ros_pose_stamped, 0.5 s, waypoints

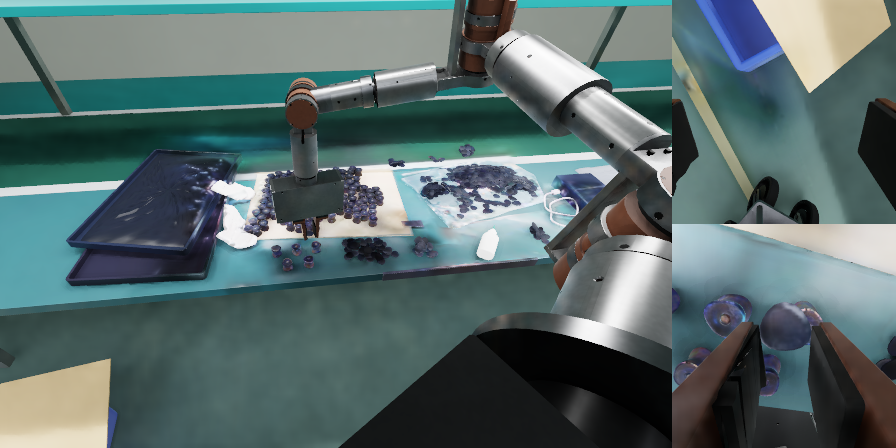R 599 -307 66, 0 0 -100, -33 -94 0, 18. L 563 459 -35, 24 2 -97, 64 -76 15, 72. Base. Head -35 43. Camera 138 -45 582, 59 -43 -68, -58 -81 0
right_pose: {position: {x: 0.5991, y: -0.3066, z: 0.0660}, orientation: {x: -0.986, y: 0.170, z: -0.002, w: 0.000}}
right_gripper: {position: 0.0180}
left_pose: {position: {x: 0.5632, y: 0.4590, z: -0.0345}, orientation: {x: 0.930, y: 0.348, z: 0.115, w: 0.035}}
left_gripper: {position: 0.0718}
base: {forward: 0.0000, left: 0.0000, turn_left: 0.000}
head: {pan: -0.619, tilt: 0.750}

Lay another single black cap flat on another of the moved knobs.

right_pose: {position: {x: 0.5884, y: -0.2628, z: 0.0627}, orientation: {x: -0.985, y: 0.174, z: -0.002, w: 0.001}}
right_gripper: {position: 0.0142}
left_pose: {position: {x: 0.5626, y: 0.4596, z: -0.0349}, orientation: {x: 0.930, y: 0.348, z: 0.115, w: 0.034}}
head: {pan: -0.616, tilt: 0.750}
